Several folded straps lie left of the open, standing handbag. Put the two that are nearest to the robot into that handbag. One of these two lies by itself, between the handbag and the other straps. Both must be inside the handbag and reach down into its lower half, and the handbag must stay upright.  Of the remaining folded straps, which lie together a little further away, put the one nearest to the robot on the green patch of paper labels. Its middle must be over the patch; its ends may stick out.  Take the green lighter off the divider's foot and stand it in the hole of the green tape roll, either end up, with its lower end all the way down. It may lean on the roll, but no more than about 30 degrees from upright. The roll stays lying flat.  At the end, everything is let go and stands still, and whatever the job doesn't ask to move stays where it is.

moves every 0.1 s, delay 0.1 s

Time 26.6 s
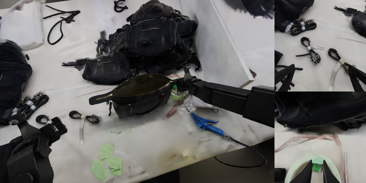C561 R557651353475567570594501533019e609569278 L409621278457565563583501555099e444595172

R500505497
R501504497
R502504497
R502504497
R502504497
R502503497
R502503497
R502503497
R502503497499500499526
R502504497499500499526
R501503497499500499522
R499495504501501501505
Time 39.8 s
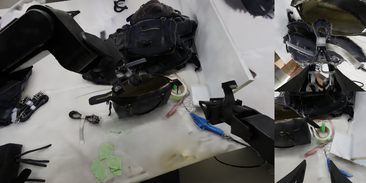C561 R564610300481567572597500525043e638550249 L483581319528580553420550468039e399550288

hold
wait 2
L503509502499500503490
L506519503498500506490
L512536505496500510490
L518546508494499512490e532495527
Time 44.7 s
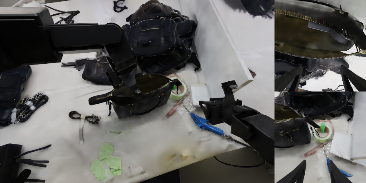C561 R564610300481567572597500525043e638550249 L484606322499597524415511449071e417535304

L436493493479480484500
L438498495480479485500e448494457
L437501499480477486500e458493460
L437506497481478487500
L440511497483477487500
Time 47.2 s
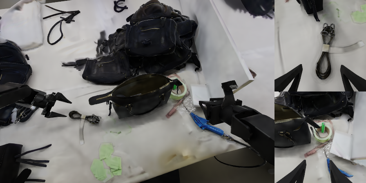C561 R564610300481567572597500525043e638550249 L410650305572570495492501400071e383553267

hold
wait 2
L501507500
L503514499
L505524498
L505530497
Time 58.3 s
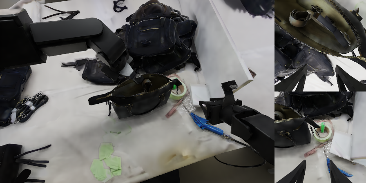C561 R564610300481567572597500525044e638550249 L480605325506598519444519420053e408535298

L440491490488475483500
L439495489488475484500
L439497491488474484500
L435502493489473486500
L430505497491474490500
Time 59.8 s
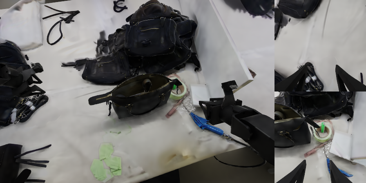C561 R564610300481567572597500525044e638550249 L390619319516594529552516416053e368527247

L430537483500479510500
L436541485501480509500
L450552484500481508500
L465560487500482507500e510543511
L480555487499486506500e511542508
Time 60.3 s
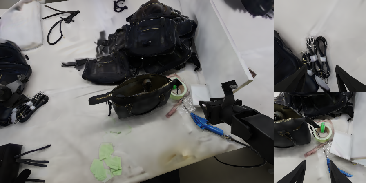C561 R564610300481567572597500525044e638550249 L359638316490593535575530441053e369534248

L485542491501488505500
L489517497501494503500
L492502499501497501500
L495498498
L497498498
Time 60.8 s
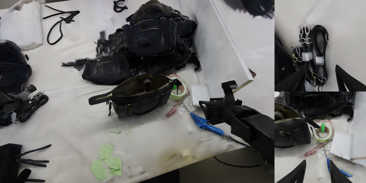C561 R564610300481567572597500525044e638550249 L355652313481592533579535450053e373546251

L497498498
L497498498
L498499498
L498499498
L498498499
L498498500
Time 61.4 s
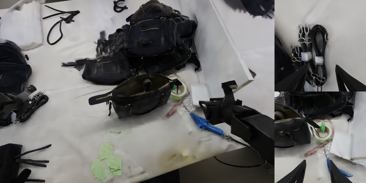C561 R564610300481567572597500525044e638550249 L355653313481592533580534450053e373546251

L498498500
hold
hold
hold
hold
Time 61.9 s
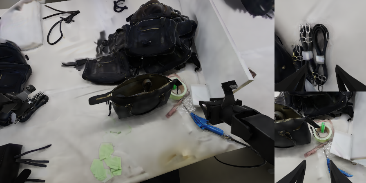C561 R564610300481567572597500525044e638550249 L355652313481592533580535451053e373546251

hold
L498506501500499500485
L495513501500498500485
L492522502500498500492
L496530503499498499500
L495530504
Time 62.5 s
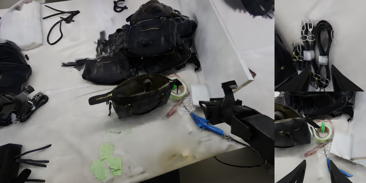C561 R564610300481567572597500525044e638550249 L351656313481592534582534453037e375550253

L492526503
L491517504
L493513505
L497507504
L501504504
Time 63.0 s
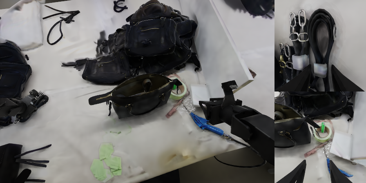C561 R564610300481567572597500525044e638550249 L348666313480592533582534455037e382559259

L503501504
L504501504
L504501504
L504501504
L504501504
L504501503
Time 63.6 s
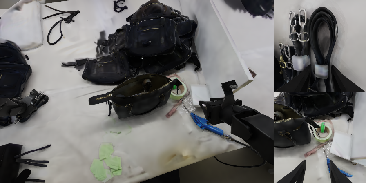C561 R564610300481567572597500525044e638550249 L348667314480592533582534454037e382560260

L502501501
hold
hold
L500500500500500500462
L500500500500500500462
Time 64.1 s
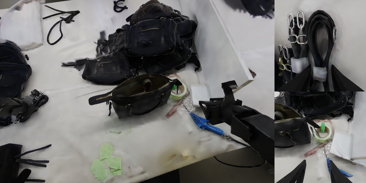C561 R564610300481567572597500525044e638550249 L349667314480592533582534454031e383560261

L501500500500500500475
L501500500500500500475
L501500500500500500475
L504494499
L507488498
L518478493
L522471486
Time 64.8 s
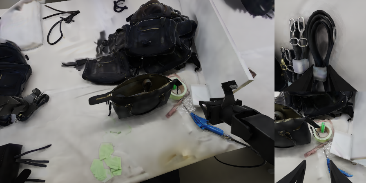C561 R564610300481567572597500525044e638550249 L351664315478592532581536454026e380557258

L540469478501502497490
L554469476501502497490
L570474471500504495490
L576477469500504494490
L576483466499503493490
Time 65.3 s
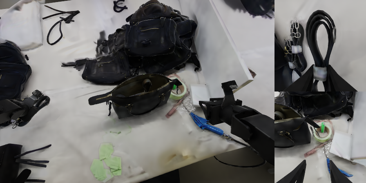C561 R564610300481567572597500525044e638550249 L367651304476591533581538455026e371544245

L574488465498502493490
L572494463497502493490
L571498461497503493490
L570501459496503494490e504520490
L574503459496502493490e507528490
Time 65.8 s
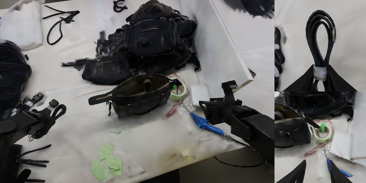C561 R564610300481567572597500525044e638550249 L397647288481593531582533454026e370544241

L578502463497501491490
L574499466498501491490
L571501462497501492490
L571504456495501493490
L573505458496501493490
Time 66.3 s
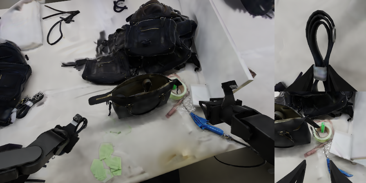C561 R564610300481567572597500525044e638550249 L424649274486595529584527453025e375559239

L571505460497501494490
L568507458496501495490e537551484
L565507458496501495490e540549480
L550507465496499496490
L536507474497499498490
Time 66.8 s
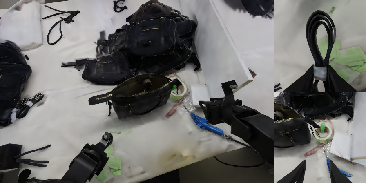C561 R564610300481567572597500525044e638550249 L460652255494596527585519451025e392584234

L513506486
L502505489
L496502493
L496502494
L496502494
L496502494
L496501495
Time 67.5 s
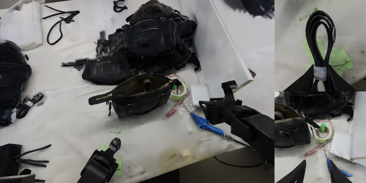C561 R564610300481567572597500525044e638550249 L467653251495597526586517451025e398591232

L497501497
L498500499
L498500500
L498500500
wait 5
L500508500
L500517500
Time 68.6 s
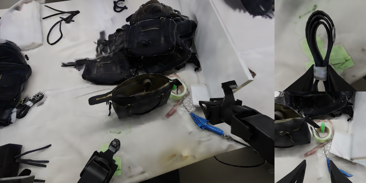C561 R564610300481567572597500525044e638550249 L466654250495597525586517451025e398591231

L501526499
L503529502
L506522503
L505515502
L505507501
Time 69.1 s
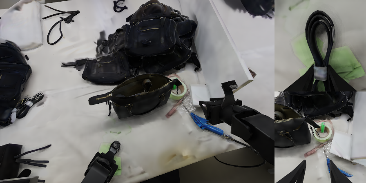C561 R564610300481567572597500525044e638550249 L464665250493597525585518451025e400592230

L507502501
L508499502
L508499502
L508499502
L508499502
L506499501
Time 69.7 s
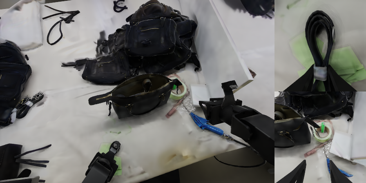C561 R564610300481567572597500525044e638550249 L465666250493597525585518451025e400593230

L503500501
hold
hold
L500500500500500500536
L500500500500500500536
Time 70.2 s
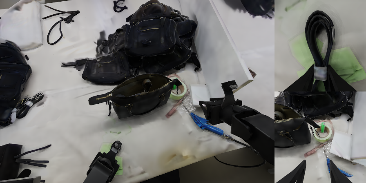C561 R564610300481567572597500525044e638550249 L466666250494597525586518451025e401593230

L500500500500500500531
L500500500500500500510
hold
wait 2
L500490500
L499480500
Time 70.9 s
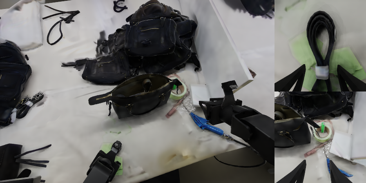C561 R564610300481567572597500525044e638550249 L466666250493597524586518452059e400593230

L495460499
L488445496
L483447493
L484454494
L492472496
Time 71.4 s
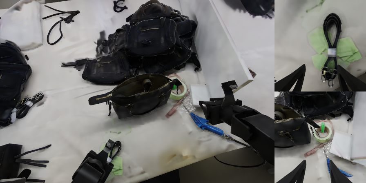C561 R564610300481567572597500525044e638550249 L460649249492597524586519452059e394587231

L498487496
L501495496
L501496496
L501496496
L501496496
L501496497
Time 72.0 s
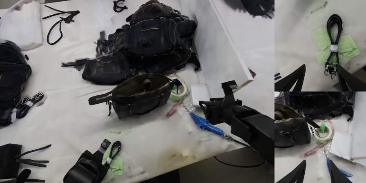C561 R564610300481567572597500525044e638550249 L459644248494597525586518452059e391584231

L500498499
hold
hold
hold
hold
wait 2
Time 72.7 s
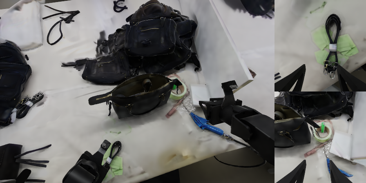C561 R564610300481567572597500525044e638550249 L459644248494597525586517451059e391584231

hold
hold
hold
hold
hold
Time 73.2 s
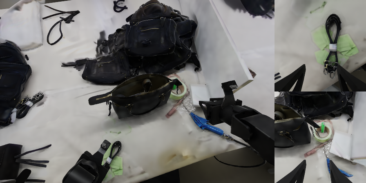C561 R564610300481567572597500525044e638550249 L459644248494597525586518451059e391584231

hold
hold
hold
hold
hold
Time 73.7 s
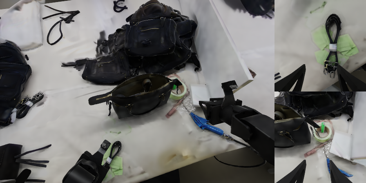C561 R564610300481567572597500525044e638550249 L459644248494597525586518451059e391584231

done
